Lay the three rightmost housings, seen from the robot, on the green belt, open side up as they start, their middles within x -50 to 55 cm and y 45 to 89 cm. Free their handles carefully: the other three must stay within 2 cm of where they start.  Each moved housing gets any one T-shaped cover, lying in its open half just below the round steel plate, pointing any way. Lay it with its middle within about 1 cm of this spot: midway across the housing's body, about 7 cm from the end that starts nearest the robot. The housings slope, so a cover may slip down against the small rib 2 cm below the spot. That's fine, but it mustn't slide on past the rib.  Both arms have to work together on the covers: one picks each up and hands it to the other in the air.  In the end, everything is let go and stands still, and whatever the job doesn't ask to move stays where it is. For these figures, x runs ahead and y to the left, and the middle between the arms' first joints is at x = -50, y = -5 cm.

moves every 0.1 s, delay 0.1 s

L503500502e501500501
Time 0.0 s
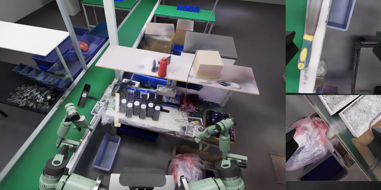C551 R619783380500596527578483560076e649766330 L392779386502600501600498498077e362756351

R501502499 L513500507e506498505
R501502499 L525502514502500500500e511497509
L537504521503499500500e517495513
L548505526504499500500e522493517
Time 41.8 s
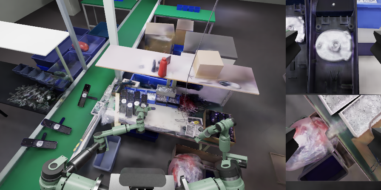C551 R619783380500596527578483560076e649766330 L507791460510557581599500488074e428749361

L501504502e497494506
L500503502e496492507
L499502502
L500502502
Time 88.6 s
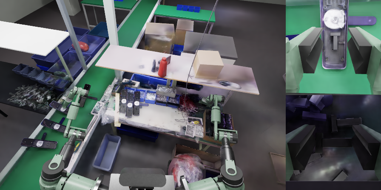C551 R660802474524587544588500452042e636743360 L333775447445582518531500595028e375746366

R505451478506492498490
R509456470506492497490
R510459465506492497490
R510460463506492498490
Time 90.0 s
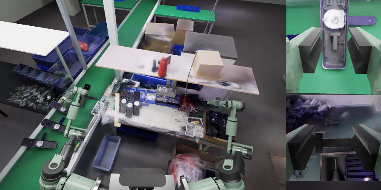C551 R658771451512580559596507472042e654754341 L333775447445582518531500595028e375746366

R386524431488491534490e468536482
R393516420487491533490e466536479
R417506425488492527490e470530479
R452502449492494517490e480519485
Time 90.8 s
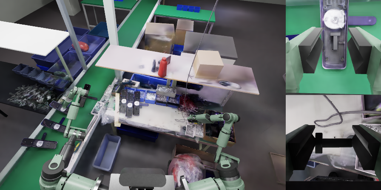C551 R606780415457581540582554479042e637770332 L333775447445582518531500595028e375746366

hold
R486500502499500504490e493502501
R449497505496500516490e475507504
R404488507492498532490e452511506
R369472504487497544490e432512507
R352453497480496551490e419508505
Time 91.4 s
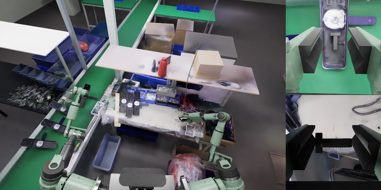C551 R578776417432565533560576474042e624773334 L333775447445582518531500595028e375746366

R352436489475494553490e414502501
R367426484472492551490e416497496
R392427481472491544490e426492492
R422440483476491533490e442490492
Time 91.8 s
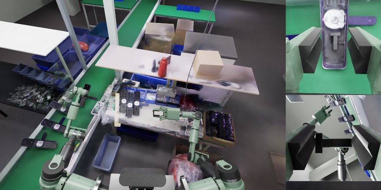C551 R520750414401507512499583445042e592774335 L333775447445582518531500595028e375746366

R455463489485493519490e465492495
R483485496494497507490e487496498
R497497500
hold
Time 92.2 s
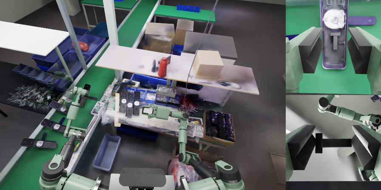C551 R503737410401484505485570430042e577771333 L333775447445582518531500595028e375746366

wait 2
L508502503500502499500e502501500
L530505511501510496500e508506499
L561509521502520493500e517512497
L591511527504528490500e525517495
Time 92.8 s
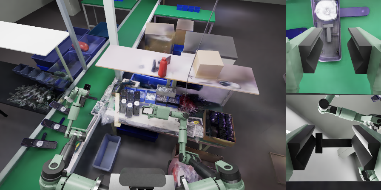C551 R503737411401484505485570430042e577771333 L342777450451584524541498591028e378748365

L618509526505535487500e531521492
L640502517507540485500e536523489
L655491503510544484500e540525485
L662478485513546484500e543526481
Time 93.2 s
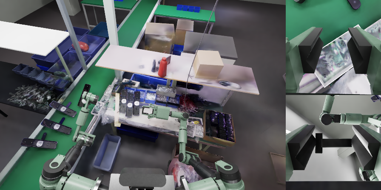C551 R503737411401484505485570430042e577771333 L395778458488586549580479556028e391757361

L661464467515546483500e544524479
L651452449517545483500e543522476
L633443435520541483500e541520474
L610438428520536484500e537517473
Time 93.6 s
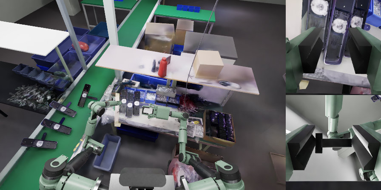C551 R503737411401484505485570430042e577771333 L460761441546569557587453487028e409766352

L585439428519530485500e533513476
L562445435517523487500e527510479
L540459449513516490500e519507483
L521476469507509494500e511504490
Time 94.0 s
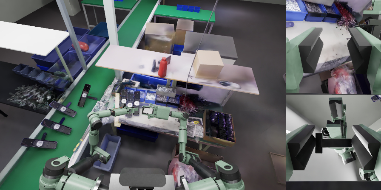C551 R503737411401484505485570430042e577771333 L492737412579541546562447442028e421771342

L508491488502504497500e505501497
L502498498
hold
hold
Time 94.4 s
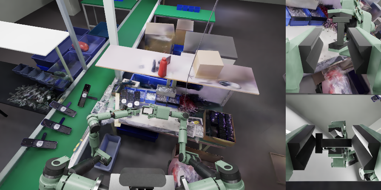C551 R503737411401484505485570430042e577771333 L496732407583536543556447436028e423772340

hold
L509503502e504501497
L525510505501500501500e511503491
L528512504e512503489
L514506501e506502494
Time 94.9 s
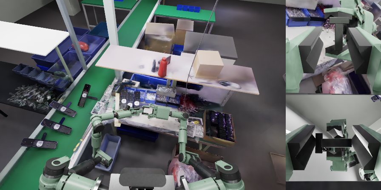C551 R503737411401484505485570430042e577771333 L502734408583536543556448435028e425773338

L503501500
hold
hold
hold
L499500501501501500472
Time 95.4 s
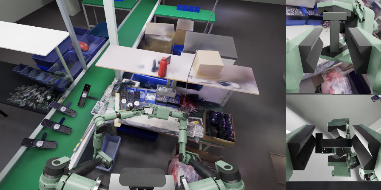C551 R503737411401484505485570430042e577771333 L505736408583537543556448435028e427773337

L500500500501501500472
L500500500500500500481
L500500500500500500492
L500500500500500500492
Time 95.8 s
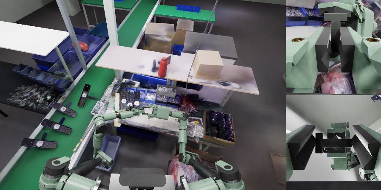C551 R503737411401484505485570430042e577771333 L504735408583536542556448435009e427773337

L500500500500500500492
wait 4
R500499500500500500518
R500500500500500500518
R500500500500500500515
R500500500500500500505
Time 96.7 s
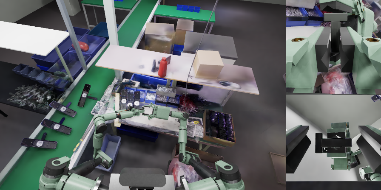C551 R503737411401484505485570430056e577771333 L504735408583536543556448435009e427773337

hold
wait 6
L494507505498498502492e497501501
L475526517493492505492e488502502
L447549532487484510492e477504503
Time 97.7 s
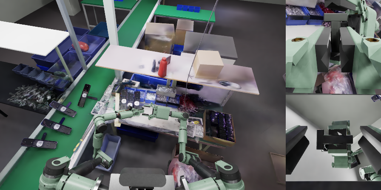C551 R503737411401484505485570430057e577771333 L502738410581539544558448438009e425773337

L417569541482475514492e467505505
L389578542478468516492e458505505
L362581534476461517492e451504505
L340574520477455518492e446502503
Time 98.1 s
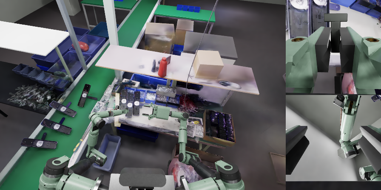C551 R503737411401484505485570430057e577771333 L464767426549567555586451483009e411775340

L402540506487473511492e467501501
L397530495489471511492e466499500
L352534481485455515492e452496499
L396520484490470511492e467497499
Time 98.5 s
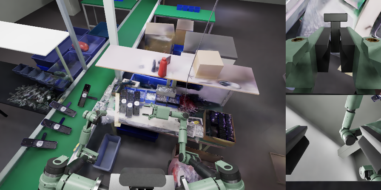C551 R503737411401484505485570430057e577771333 L410787429504586551586471542009e394775340

L406508476493472511491e469495498
L375503458492458514491e458493496
L369494446493455516491e454491494
L400486449497463514491e462491494
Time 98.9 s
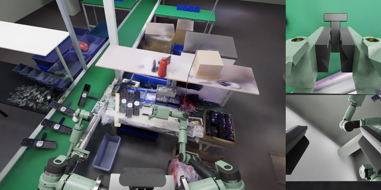C551 R503737411401484505485570430057e577771333 L360791416464588531553493584009e378773340

L430486458498473511491e472493494
L460490475499484507491e484495497
L485496491500494503491e494498499
L498499498
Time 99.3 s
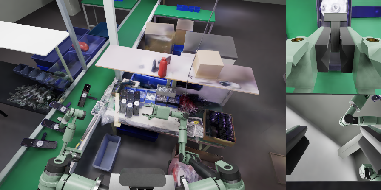C551 R503737411401484505485570430057e577771333 L334786402444582513522500598009e367770338

hold
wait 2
L495514502e499505492
L488540504e498513477
L487546501e497515473
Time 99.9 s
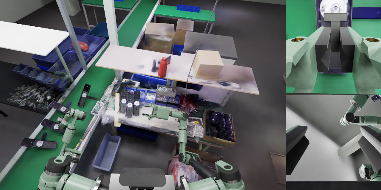C551 R503737411401484505485570430057e577771333 L333790403444581513522500598009e367771336

L493525498e499508485
L498506498
hold
hold
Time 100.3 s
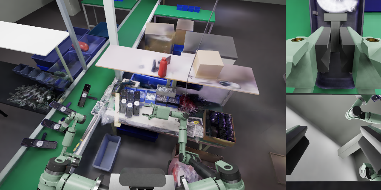C551 R503737411401484505485570430057e577771333 L330800402444582512522501598009e366774330

hold
L500501501
L500502501
L499502501
L499502501
L499502501500501500491
hold
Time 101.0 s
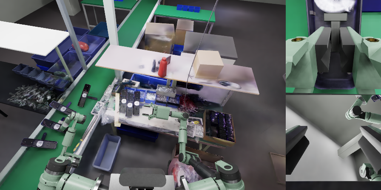C551 R503737411401484505485570430057e577771333 L330800403444582513522500598009e366774330

L499502500
L499502500
L499502500
L499502500
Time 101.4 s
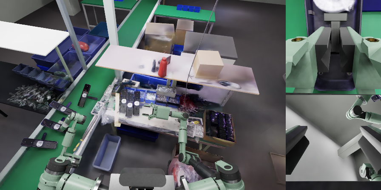C551 R503737411401484505485570430057e577771333 L330801403444582513523500597009e366775329

L499503500
L499503501
L499502501
L499502500
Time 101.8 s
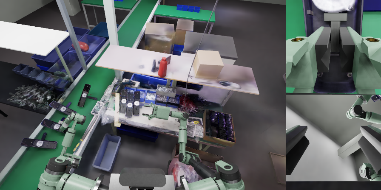C551 R503737411401484505485570430057e577771333 L329802403444582513523500597009e366775329

L499502500
L500500500
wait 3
L500501500500500500514
L500500500500500500513
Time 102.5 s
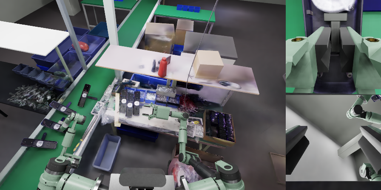C551 R503737411401484505485570430057e577771333 L329802403444581513523500597010e366775329

L500500500500500500512
L500500500500500500505
hold
hold
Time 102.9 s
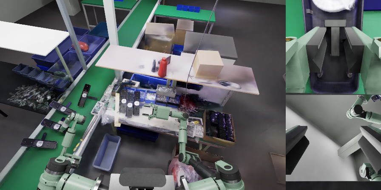C551 R503737411401484505485570430057e577771333 L329802403444582513523500597020e366775329

hold
L502495500
L504491499
L507483499
L511477498
L512464499500500500510
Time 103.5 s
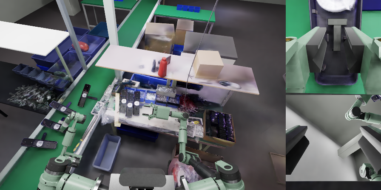C551 R503737411401484505485570430057e577771333 L331798402444582512522501597020e366774332

L510455499500500500510
L506454500501500500508
L502458501
L500476501
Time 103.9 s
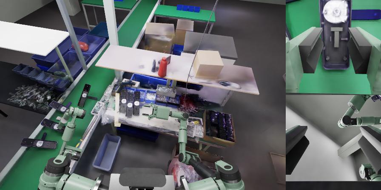C551 R503737411401484505485570430057e577771333 L335780402444582512523501597028e367768341

L500493501
hold
hold
R511502503503502498500e506502501
R541509513510506492500e524504506
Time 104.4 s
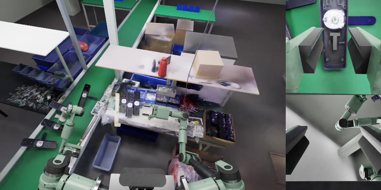C551 R504737411401484505485571431057e580771333 L335776402444582513522499597028e366765344

R579517523519511484500e548506512
R610521526526515476500e568505513
R629520522529516469500e581501511
R636515514528515464500e587495507
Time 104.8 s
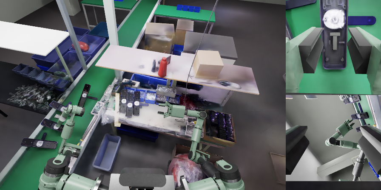C551 R540743418403508521498590457058e600772337 L335776402444582513522499597028e366765344

R633508505526513463500e585489502
R617502497521511465500e575485498
R591498493515509472500e558485495
R555497494509505483500e535490496
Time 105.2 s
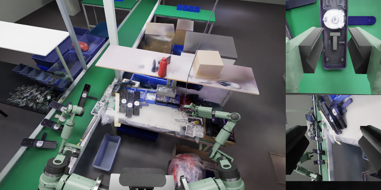C551 R592745419422543546541590486058e631768338 L335776402444582513522499597028e366765344

R521499498503502493500e514495499
R504500500
hold
hold
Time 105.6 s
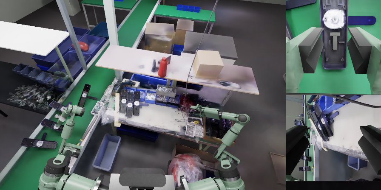C551 R601745418429548551551586489058e639766337 L335776402444582513522499597028e366765344

hold
R501501505e500498502
R504506520500502498500e499496506
R510515538501504495500e497493511
R515523554501504491500e496489516
R520533563501505487500e496485520
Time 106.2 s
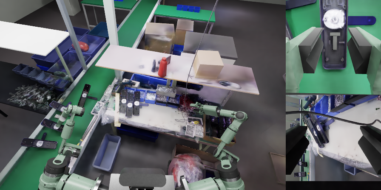C551 R604750429433552553555583488058e638764340 L335776402444582513522499597028e366765344

R527543567501505483500e495483522
R532554565499503478500e494481523
R538560558498501474500e494479524
R543561548498499471500e494479522
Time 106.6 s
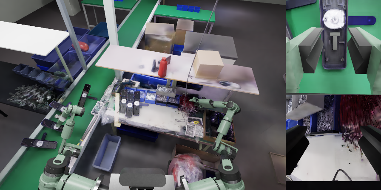C551 R617771456454569556576563485058e636757349 L335776402444582513522499597028e366765344

R546558537497496469500e495479520
R548552527496493470500e496478519
R547542518495492472500e496480517
R541532511495493476500e496483514
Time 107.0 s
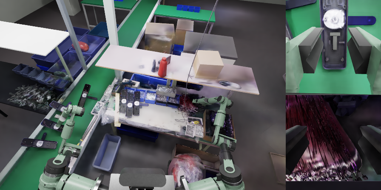C551 R634793469481584550595529489058e634749356 L335776402444582513522499597028e366765344

R531521507496494482500e497488510
R519511503498496489500e499493505
R507503501499498496500e500498502
hold
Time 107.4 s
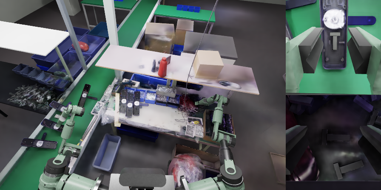C551 R648803472501590544600501496058e633744361 L335776402444582513522499597028e366765344

hold
hold
hold
R501505502500501500500e499501500
R503514504500503500500e499501500
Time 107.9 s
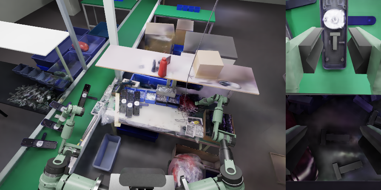C551 R648803472501590544600501497058e633743361 L335776402444582513522499597028e366765344

R503516503500503500500e499501500
R501508501e499502499
hold
hold
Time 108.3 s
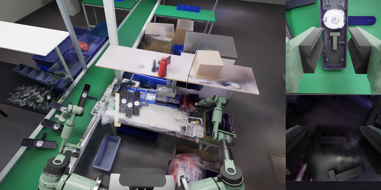C551 R650807473502590544600500494058e633743361 L335776402444582513522499597028e366765344

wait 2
R500500500
R499501500
R499502500
R498502500
R498502500
R498502501
R499502501501501500500
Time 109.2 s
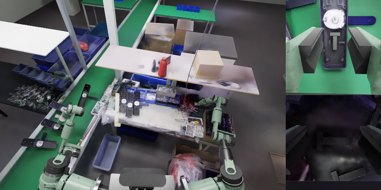C551 R649808474502590544600500494058e632744361 L335776402444582513522499597028e366765344

R499502500
R499503499
R500503500
R500503500
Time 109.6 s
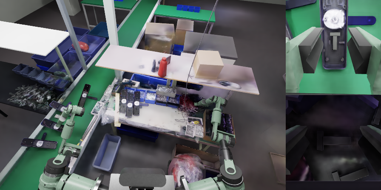C551 R649809474503589545600500493058e632745360 L335776402444582513522499597028e366765344

R500502500
R500502500
R499503500
R500503500
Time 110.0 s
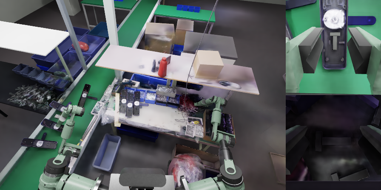C551 R649809474503589545600500493058e632745360 L335776402444582513522499597028e366765344

R500502500
R500503500
R500503500
R500503500
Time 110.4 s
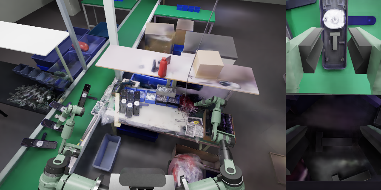C551 R649810474503589545600501492058e632745360 L335776402444582513522499597028e366765344

R500503500
R500500500
R500500500
hold
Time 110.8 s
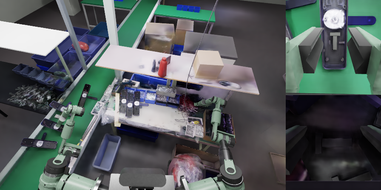C551 R649810474503589545600501492058e632745360 L335776402444582513522499597028e366765344

hold
R500499500
R500497500
R500498499500500500473
R500500499500500500473
R500500500500500500481
R500500500500500500490
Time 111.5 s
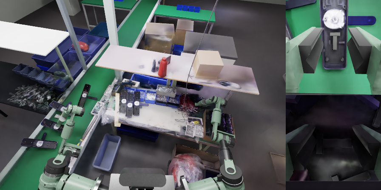C551 R649810474503589545600501492042e632745360 L335776402444582513522499597028e366765344

R500500500500500500490
R499501500500500500490
R500494500
R500486500
R500472496501500500490
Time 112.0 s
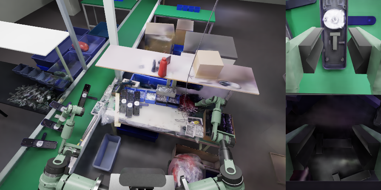C551 R648809474502589545600501493042e632745360 L335776402444582513522499597028e366765344

R500462493502501500490
R498455485509503499490
R496451478514504498490
R494458468515504497490
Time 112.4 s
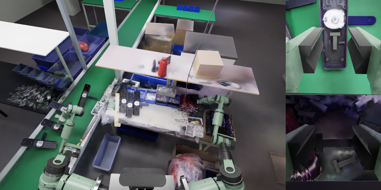C551 R648791469506585553599500489042e633751355 L335776402444582513522499597028e366765344

R493459465516505498490
R495480478509502499490
R499497493
hold
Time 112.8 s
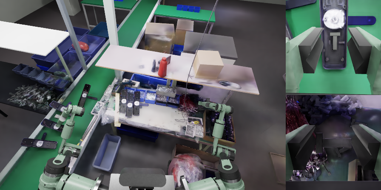C551 R646779459510575566599500485042e634764343 L335776402444582513522499597028e366765344

hold
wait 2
R493501495499501504490e498501500
R476505481497503516490e495505496
R455506463494505530490e493510490
